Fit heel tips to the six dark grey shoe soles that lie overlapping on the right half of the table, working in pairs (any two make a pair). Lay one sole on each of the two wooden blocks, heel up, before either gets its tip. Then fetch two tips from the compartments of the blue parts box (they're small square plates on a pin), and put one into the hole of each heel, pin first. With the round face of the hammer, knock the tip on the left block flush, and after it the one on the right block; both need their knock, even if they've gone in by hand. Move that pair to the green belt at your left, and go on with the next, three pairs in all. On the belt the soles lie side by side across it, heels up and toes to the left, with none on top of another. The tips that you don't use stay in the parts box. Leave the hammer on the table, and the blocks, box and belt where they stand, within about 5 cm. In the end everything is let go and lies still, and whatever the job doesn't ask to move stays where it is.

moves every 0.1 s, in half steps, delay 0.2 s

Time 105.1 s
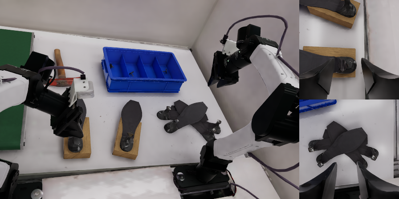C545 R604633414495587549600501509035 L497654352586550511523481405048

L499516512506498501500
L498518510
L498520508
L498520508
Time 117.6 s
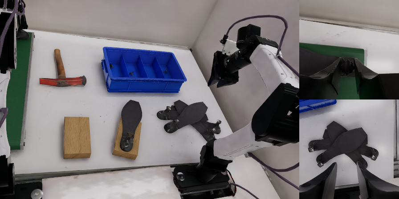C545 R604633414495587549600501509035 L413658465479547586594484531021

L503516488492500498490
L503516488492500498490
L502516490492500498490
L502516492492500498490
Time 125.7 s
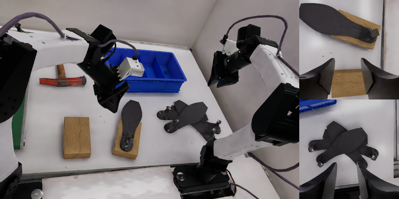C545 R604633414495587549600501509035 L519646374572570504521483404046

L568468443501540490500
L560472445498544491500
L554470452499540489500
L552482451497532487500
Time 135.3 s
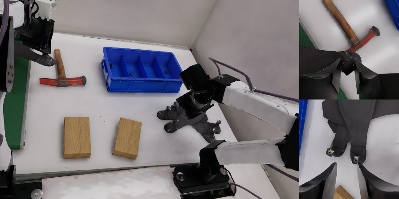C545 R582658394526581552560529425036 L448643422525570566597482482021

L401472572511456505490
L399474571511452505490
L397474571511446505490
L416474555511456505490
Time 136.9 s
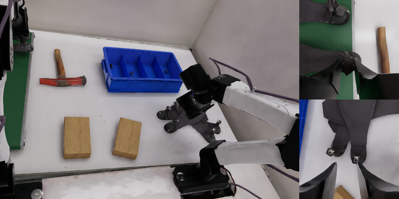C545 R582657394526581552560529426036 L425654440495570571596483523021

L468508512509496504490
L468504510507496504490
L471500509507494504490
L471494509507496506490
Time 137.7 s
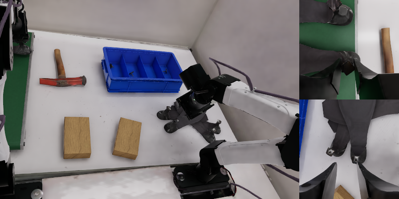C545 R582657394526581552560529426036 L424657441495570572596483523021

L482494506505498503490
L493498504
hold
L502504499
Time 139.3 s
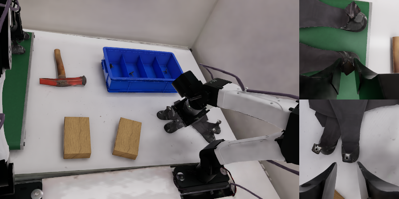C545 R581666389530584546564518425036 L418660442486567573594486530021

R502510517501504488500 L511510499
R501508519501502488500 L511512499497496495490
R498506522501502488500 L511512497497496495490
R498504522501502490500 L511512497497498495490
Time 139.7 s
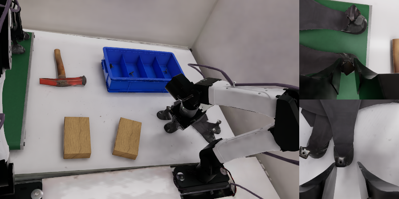C545 R582670389535585540564510424036 L418660443486566574594486530021

R499498520504502493500 L511510497
R499492520507502496500 L511512497
R499490520509502496500 L512512495
R499490520509502496500 L510512494
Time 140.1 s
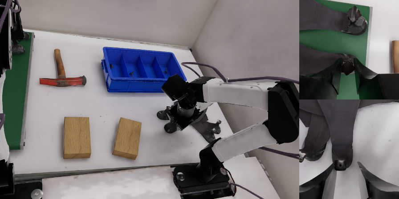C545 R582672389537585538564506424036 L417660443485566574594485532021

R499490520509502496500 L510512494
R499490518507502498500 L510510494
R501494513505502497500 L510512494
R500498506 L510512494
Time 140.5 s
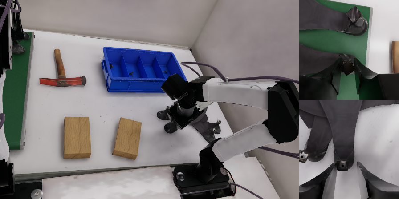C545 R581671390538584540564507424036 L417659444484566574593485533021

L510510494
L508510494
L508510494
L508510494
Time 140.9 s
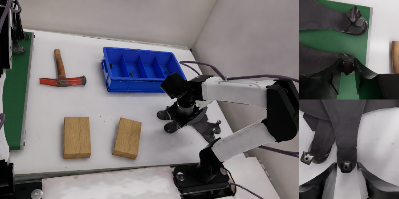C545 R582671391539583541564507423036 L417659444484566574593485533021

L508512494
R500500500500498502464 L508512494495502497526
R500500500500498502464 L508510494495502497526
R500500498500498500478 L508510494495502497524
R499500498500498500487 L500494502
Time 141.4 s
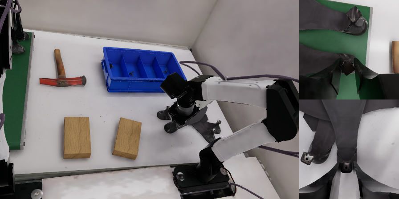C545 R581671392539583541564508423014 L419662443485568572593485532044

R500500498500498500487 L492482506
R500500498500500502487 L492484506
L492484506
R500474498 L494438507
R500446498 L494394507
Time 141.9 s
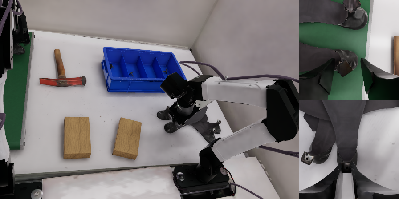C545 R581671392539583541564508423014 L420663442486569571594485532046

R499404498 L494354509506500501500
R500372494 L491332504507498504500
R489384479493494494490 L493372496505498503500
R479410460488490491490 L495418488
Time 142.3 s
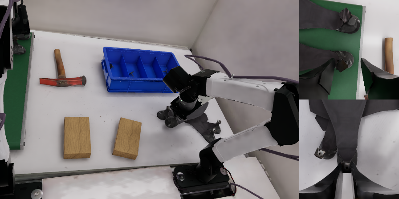C545 R579659394536582544563514424014 L420649445488569572594484531046

R479448451485490488490 L496458483
R468476448485484488490 L493470486
R455492451486478488490 L491462494507496506500
R453500457488476491490 L492458500511498507500
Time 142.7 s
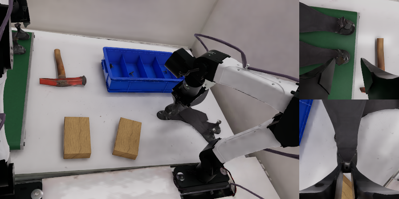C545 R573646391532583546569513429014 L421644443489571570594484531046

R443500458489476493490 L491460502511498507500
R438502461491478496490 L491470502509498506500
R425502456491474496490 L491490504505498505500
R445504465490482498490 L493508504
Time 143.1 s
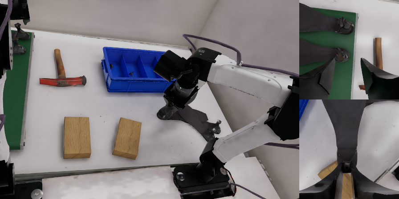C545 R563645385527583549580509441014 L421638443489568572594484530046

R445504465490484498490 L493516504
R441504464490482498490 L495512503
R422504457491476496490 L495508503
R442506462491482496490 L497508503
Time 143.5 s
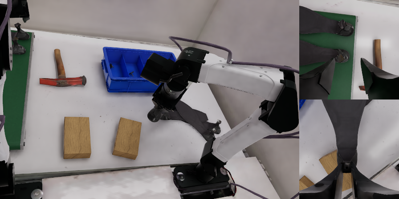C545 R553645381521583551587508451014 L420638443487567573594484531046

R443506465491482496490 L498510501
R441504464490480498490 L500510502
R422502457490472498490 L500510500
R440506462491478496490 L500510500
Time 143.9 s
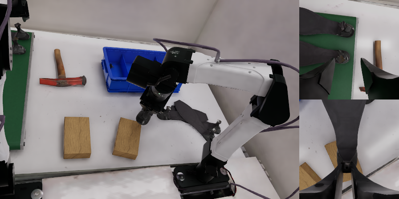C545 R541645376515584552593506463014 L420637443487566574594484531046

R439508464491476496490 L500510500
R435508463491474496490 L500510500
R418506458491468496490 L500510500
R435506463491476496490 L500510500
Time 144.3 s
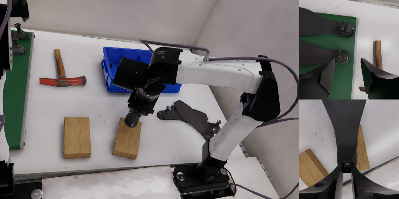C545 R533645372510585552596505473014 L420637443487566574594485531046

R435508463491476496490 L500508500
R433508462491474494490 L500506500
R418506456491468494490
R440510462491474494490
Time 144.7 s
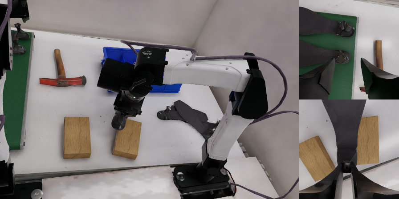C545 R521645368504586552599505485014 L420639443487567573594485531046

R444512461492468492490
R440512462492464492490
R442508467491466494490
R434518460491464494490
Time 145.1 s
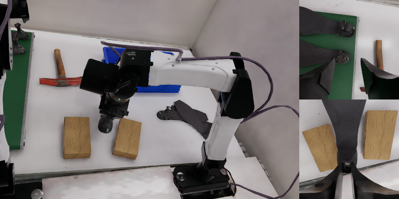C545 R511645363498586551600503499014 L420639444487567573594485531046

R440524460492464492490
R447520466493470494490
R457532468493478494490
R469536476493488496490
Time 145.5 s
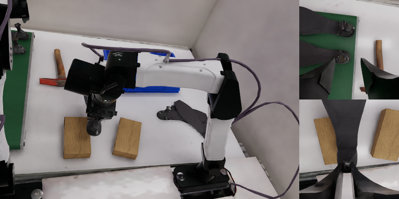C545 R502647359493587549599500515014 L420639444487567573594485531046

R472538478494492499490
R472538480494496499490
R474534479494496500490
R476530479494496500490
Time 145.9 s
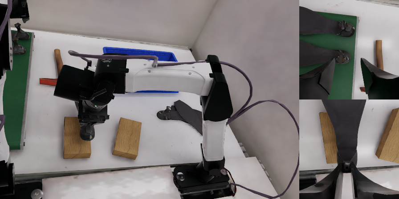C545 R499651357492587548598498519014 L420639444487567573594485531046

R478526482494498500490
R480526482
R480526480
R482524481
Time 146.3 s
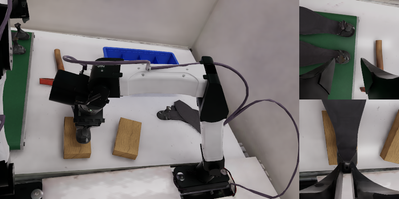C545 R497654357492588548598498520014 L420639444487567573594485531046

R484518481
R486512484
R487510486
R489510487
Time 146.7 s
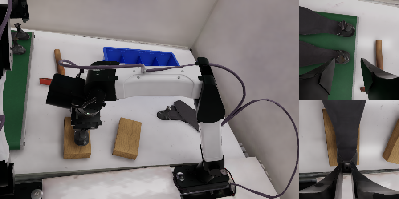C545 R496656356492588548598497520014 L420639444487567573594485531046

R489510485
R491512485
R493510488
R496506491
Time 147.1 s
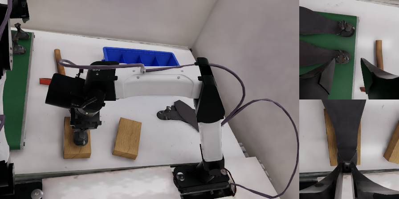C545 R496657355492588547598498521014 L420639443487567573594485531046

R497502495
hold
hold
hold
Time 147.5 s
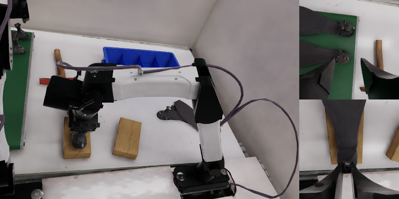C545 R495657354492589545598498521014 L420639443487567573594485531046

hold
R500508502
R497514503
R497520503502502500490
R499524504
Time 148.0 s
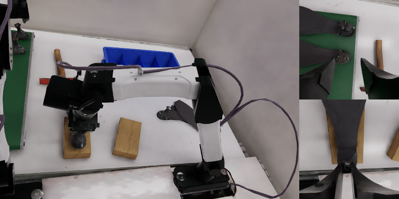C545 R494657354491589545598500521014 L420639443487567573594485531046

R503526505
R509530504
R513532505501502494490
R515528504502502492490
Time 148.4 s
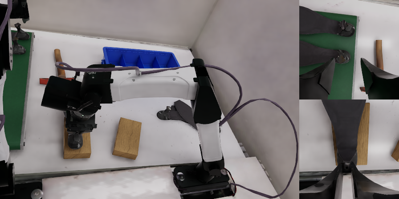C545 R493659354489589545598502520014 L420639443487567573594485531046

R513522505501502494490
R513518505501500494490
R513516505
R515516504501500494490
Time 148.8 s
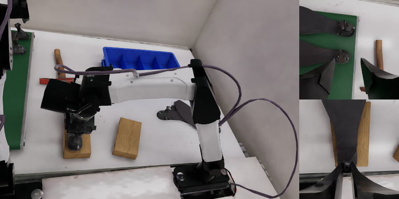C545 R493660354490589545598501519014 L420639443487567573594485531046

R515516504502500492490
R515512504501500494490
R509506504
R505504503
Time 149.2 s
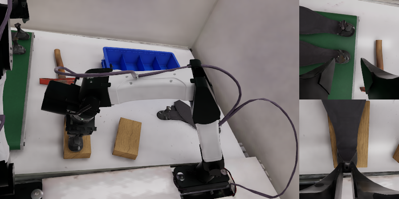C545 R494662354491589545598500519014 L420639443487567573594485531046

R503500505
R503500505
R503500503
R503500503
R503500503
R503500505
R503500503
R503500503
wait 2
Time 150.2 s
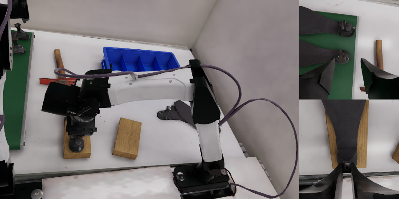C545 R494662354492589545598499519014 L420639443487567573594485531046

R500500502500500500527
R500500502500500500527
R500498500500500500524
R494492500
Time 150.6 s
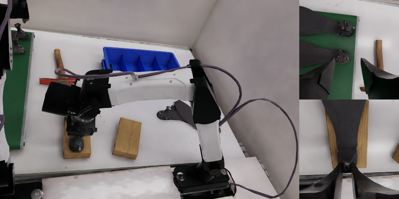C545 R495663354492589545598499519038 L420639443487567573594485531046

R494492500
R494492500
R494492500
R494446500
R496400501
R523378516502496499500
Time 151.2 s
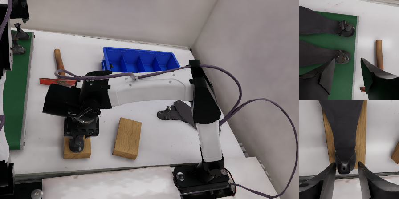C545 R495663354492589545598499519039 L420639443487567573594485531046

R562384530504494491500
R603430543505492481500
R613450552506490483500
R612470554506488485500
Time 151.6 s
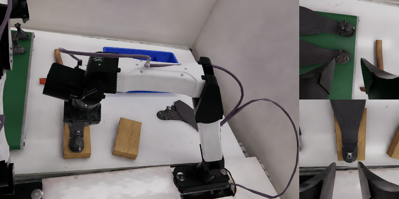C545 R498646358491588546598499521039 L420639443487567573594485531046

R578484534505488489500
R564490533506488493500
R561494534505486495500
R578496543506486493500
